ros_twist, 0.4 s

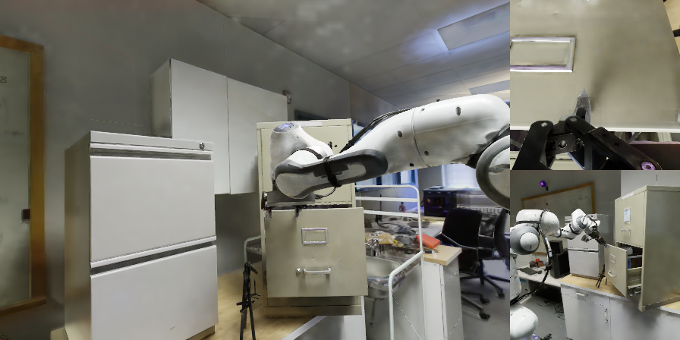R 675 -95 407, 49 -41 -77, 64 77 0, 79. Camera 46 514 542, 79 -62 4, -61 -79 -4

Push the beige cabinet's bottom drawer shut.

twist: {linear: {x: 0.091, y: -0.076, z: 0.000}, angular: {x: 0.00, y: 0.00, z: 0.00}}
gripper: {position: 0.079}
